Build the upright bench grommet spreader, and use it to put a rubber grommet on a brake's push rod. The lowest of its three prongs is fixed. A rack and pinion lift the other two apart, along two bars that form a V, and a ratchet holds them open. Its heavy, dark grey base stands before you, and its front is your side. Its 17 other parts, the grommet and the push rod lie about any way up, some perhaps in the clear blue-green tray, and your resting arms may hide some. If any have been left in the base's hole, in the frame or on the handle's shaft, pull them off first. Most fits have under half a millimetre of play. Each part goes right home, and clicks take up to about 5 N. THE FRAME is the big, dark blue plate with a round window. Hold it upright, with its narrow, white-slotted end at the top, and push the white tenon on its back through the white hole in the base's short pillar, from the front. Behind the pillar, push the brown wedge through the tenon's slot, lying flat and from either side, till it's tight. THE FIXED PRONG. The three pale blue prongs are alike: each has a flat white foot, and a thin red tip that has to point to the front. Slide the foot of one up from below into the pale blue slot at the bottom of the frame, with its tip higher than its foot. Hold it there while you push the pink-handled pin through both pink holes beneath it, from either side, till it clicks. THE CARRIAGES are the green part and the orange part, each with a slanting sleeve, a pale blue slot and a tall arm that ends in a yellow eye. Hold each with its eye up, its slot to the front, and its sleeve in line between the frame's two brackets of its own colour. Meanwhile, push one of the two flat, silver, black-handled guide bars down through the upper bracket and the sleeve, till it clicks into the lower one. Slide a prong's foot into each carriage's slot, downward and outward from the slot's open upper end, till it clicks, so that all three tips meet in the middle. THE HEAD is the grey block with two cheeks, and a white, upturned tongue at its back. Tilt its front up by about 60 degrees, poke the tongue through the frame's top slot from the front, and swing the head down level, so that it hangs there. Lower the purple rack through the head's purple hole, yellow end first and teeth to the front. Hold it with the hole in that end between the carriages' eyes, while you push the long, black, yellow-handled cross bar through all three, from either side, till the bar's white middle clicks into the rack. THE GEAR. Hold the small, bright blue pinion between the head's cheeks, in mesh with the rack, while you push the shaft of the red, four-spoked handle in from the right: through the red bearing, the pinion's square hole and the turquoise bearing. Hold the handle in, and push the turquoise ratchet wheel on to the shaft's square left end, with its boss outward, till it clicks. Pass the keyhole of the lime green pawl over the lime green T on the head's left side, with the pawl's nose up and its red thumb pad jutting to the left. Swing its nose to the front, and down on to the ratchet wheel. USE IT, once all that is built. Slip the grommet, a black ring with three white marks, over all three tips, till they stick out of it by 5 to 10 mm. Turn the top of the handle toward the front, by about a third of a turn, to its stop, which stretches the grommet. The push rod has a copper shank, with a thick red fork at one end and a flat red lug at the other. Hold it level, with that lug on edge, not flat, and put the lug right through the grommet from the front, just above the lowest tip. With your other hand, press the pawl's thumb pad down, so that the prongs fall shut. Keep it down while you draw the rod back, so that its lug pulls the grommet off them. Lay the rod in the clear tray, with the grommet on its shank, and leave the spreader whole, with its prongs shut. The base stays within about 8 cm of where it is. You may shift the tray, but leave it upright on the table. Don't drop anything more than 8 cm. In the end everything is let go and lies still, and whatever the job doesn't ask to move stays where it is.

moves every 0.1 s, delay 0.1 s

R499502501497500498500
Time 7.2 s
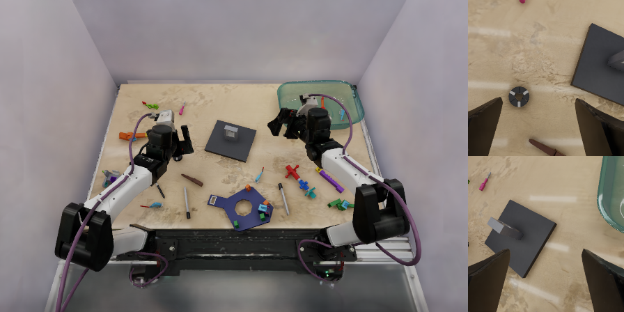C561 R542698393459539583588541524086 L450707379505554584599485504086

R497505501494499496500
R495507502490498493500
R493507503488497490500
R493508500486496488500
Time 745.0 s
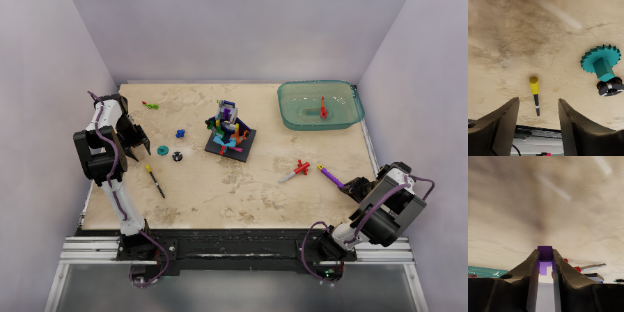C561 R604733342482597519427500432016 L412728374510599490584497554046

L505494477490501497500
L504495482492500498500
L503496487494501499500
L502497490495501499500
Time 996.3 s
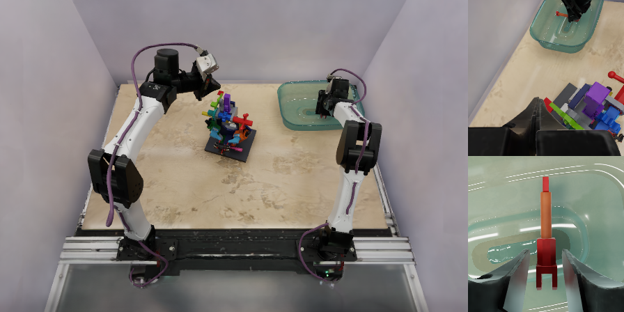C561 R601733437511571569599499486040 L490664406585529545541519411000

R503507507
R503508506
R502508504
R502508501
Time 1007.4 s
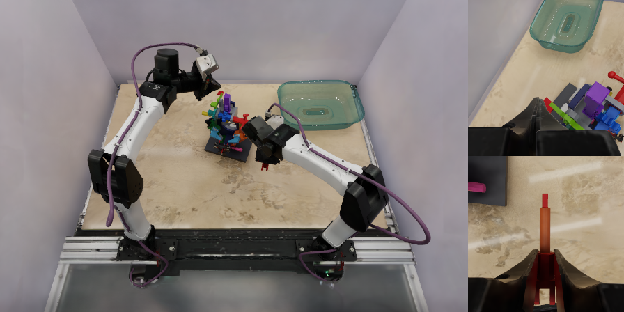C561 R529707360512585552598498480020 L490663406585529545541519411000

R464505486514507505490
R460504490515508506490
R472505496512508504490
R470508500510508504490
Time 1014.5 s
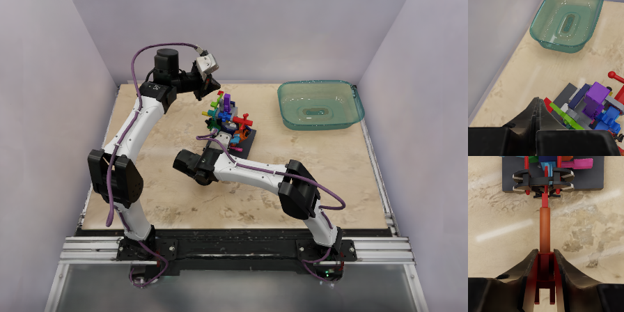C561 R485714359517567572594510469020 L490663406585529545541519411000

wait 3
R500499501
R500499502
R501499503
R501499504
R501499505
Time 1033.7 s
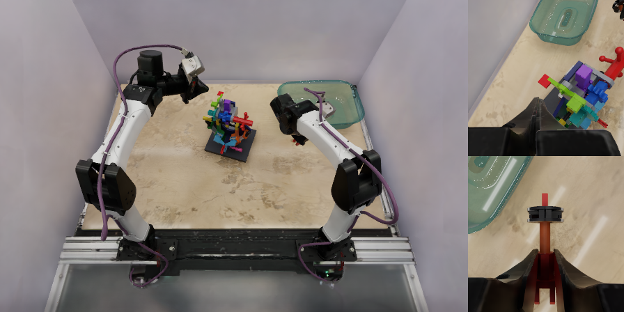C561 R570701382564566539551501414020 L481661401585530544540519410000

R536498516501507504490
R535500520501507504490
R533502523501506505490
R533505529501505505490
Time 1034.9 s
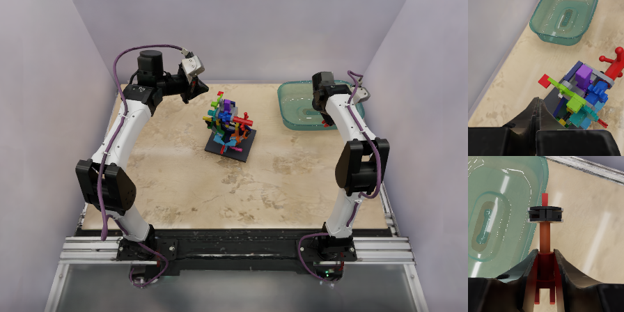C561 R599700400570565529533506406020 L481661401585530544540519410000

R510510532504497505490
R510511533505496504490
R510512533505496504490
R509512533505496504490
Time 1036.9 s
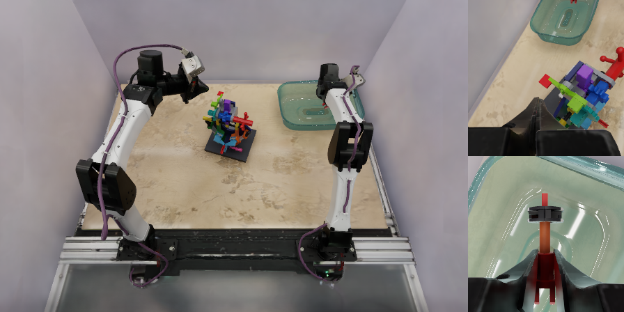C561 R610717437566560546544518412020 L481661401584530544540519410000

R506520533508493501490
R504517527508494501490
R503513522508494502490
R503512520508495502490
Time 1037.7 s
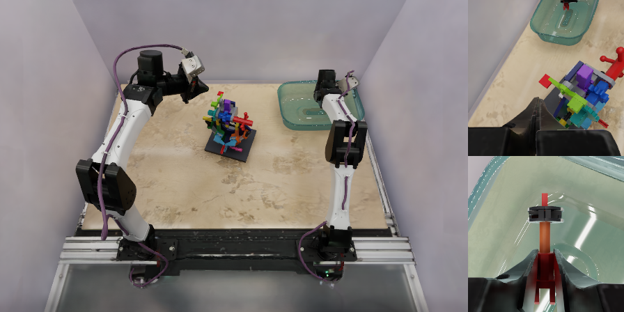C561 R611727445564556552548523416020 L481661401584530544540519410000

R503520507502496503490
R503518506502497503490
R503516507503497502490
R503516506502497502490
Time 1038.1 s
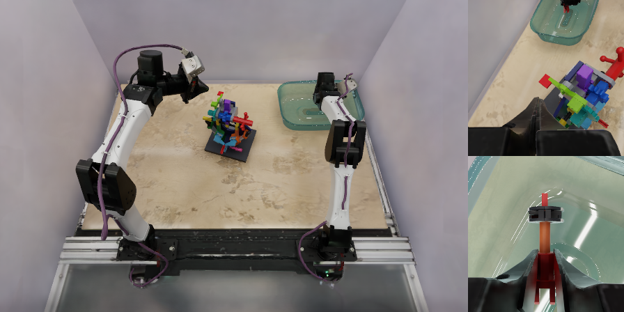C561 R611730445564556552549523416020 L481661401584530544540519410000

R503516506502497502490
R503516506502497502490
R503516506502497502490
R503516505502497502490
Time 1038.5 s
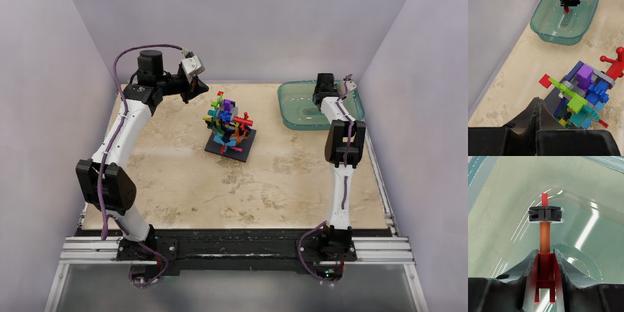C561 R611731446564556553549524416020 L481661401584530544540519410000

R503516504501497502490
R503516503501497502490
R503516502500497502490
R503516502500497502490
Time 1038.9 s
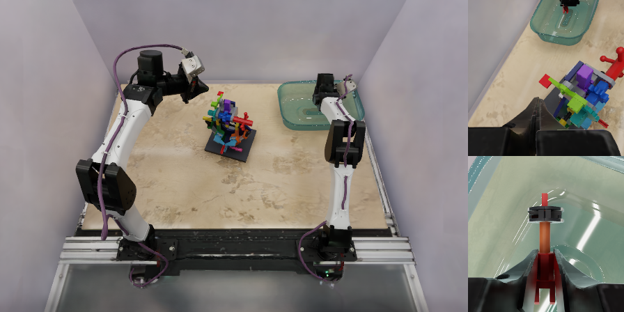C561 R611730446564555554549525416020 L481661401584530544540519410000

R503516502499497502490
R503516501499497503490
R502516499498497502490
R501516498497498502490
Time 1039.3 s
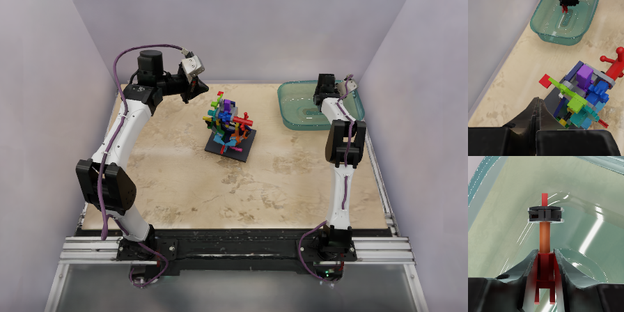C561 R612730448563554556549528418020 L481661401584530544540519410000

R499515496496499501490
R498516494495499501490
R498515493495499501490
R499515493495500501490
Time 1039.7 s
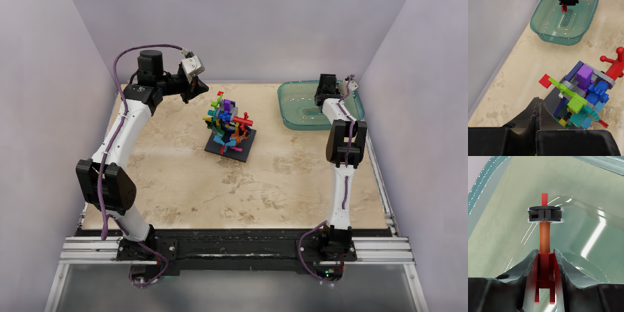C561 R612730449562553558550530419020 L481661401584530544540519410000

R499511495496500500490
R500504498498500500490
R500500500500500500490
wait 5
R500501499500500500515
R500501499500500500515
R500501499499500500514
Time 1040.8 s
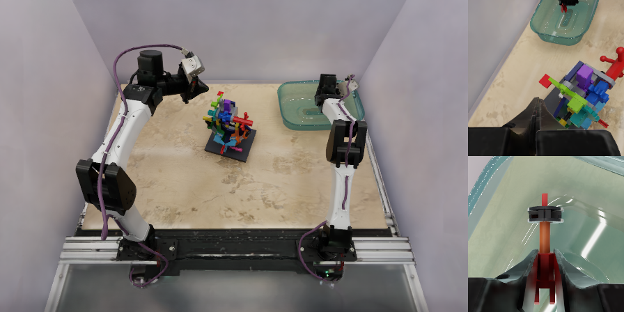C561 R612731449562554558550529419026 L481661401584530544540519411000

R500493501
R499493500
R499493500
R499494500
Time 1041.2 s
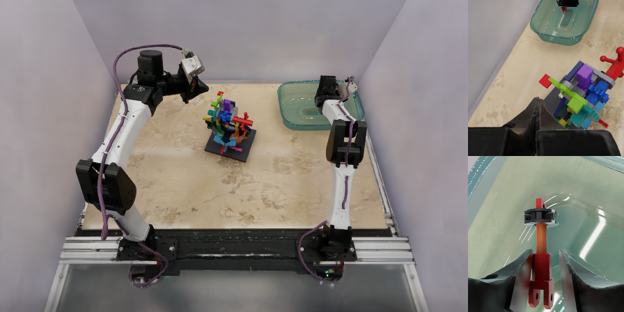C561 R612732449562554558550529419033 L481661401584530544540519411000

R498492499
R498491498498500500500
R498489497
R497488496497500500500
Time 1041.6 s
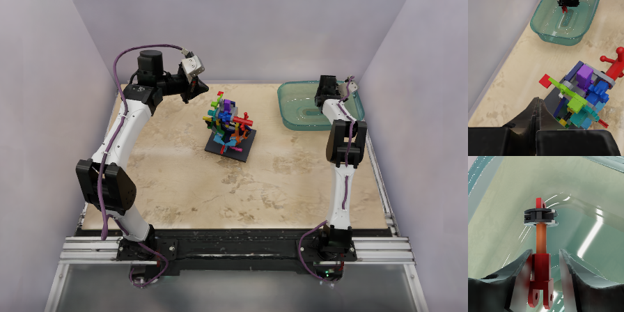C561 R612732448561555556550527418033 L481661401584530544540519411000

R497475499
R498463500
R498451503503500500500
R498441507506500500500
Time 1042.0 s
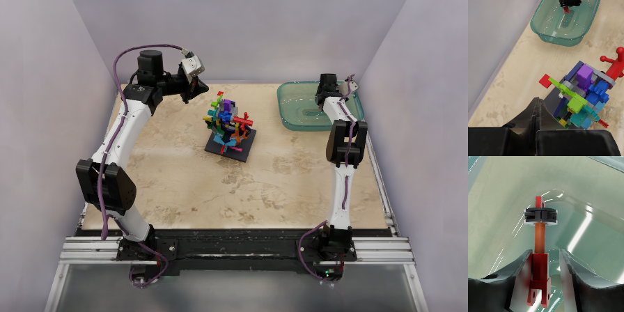C561 R612732445561560551550521416033 L481661401584530544540519411000

R498433509509500500500
R499429510510500499500
R499440509510501499500
R499449508510501499500
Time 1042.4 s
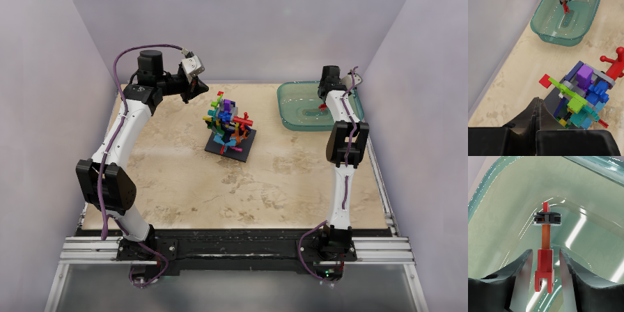C561 R612723445561562550550519416033 L481661401584530544540519411000

R499459508510501499500
R499465508510501499500
R499463510511501499500
R499462511512501499500
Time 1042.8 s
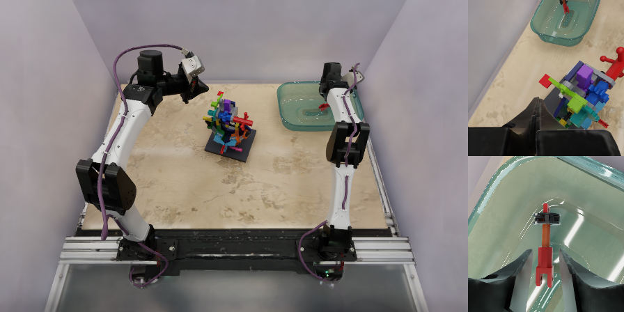C561 R612721444560563549550518416033 L481661401584530544540519411000

R500462511512501499500
R501463511511501499500
R502465510511501499500
R502472508509501499500
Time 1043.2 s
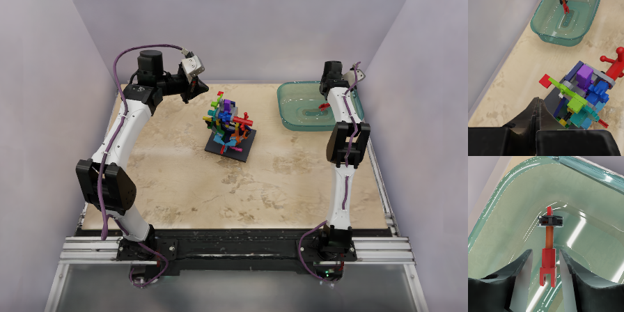C561 R612718445561560552551521416033 L481661401584530544540519411000

R501486503505501499500
hold
R501513498497501500500
R501518496495501500500
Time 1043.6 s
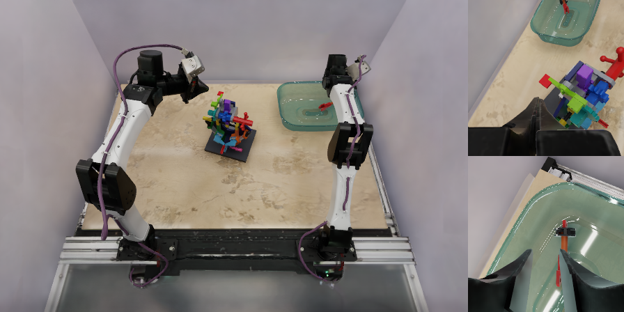C561 R612708448561554557550529419033 L481661401584530544540519411000

R500518496495500500500
R500517496495500500500
R500517496495500500500
R500516497495500500500
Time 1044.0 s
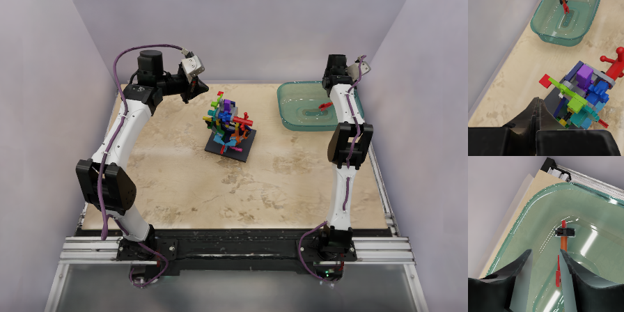C561 R612708448562554557550529418033 L481661401584530544540519411000

R500515497496500500500
R500515497496500500500
R500512498497500500500
R500508499
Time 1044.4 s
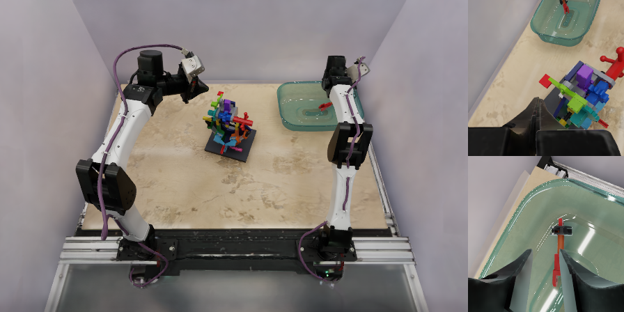C561 R612710447562556556550527418033 L481661401584530544540519411000

R500503500
hold
R500498501
R500498501
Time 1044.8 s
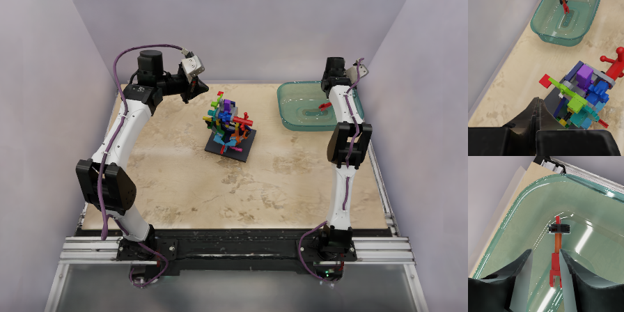C561 R612712447562557555550526417033 L481661401584530544540519411000

R500498501
R500498501
R500498501
R500498501
R500498501
R500498501
R500498501
R500498501
R500498501
R500498501
R500498501
R500498501
R500498501
R500498501
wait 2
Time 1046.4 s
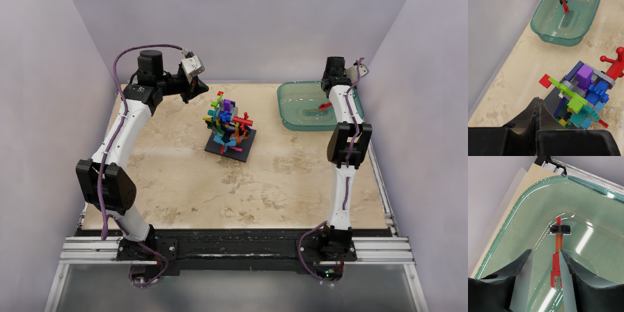C561 R612712447562556555550526417033 L481661401584530544540519411000

done
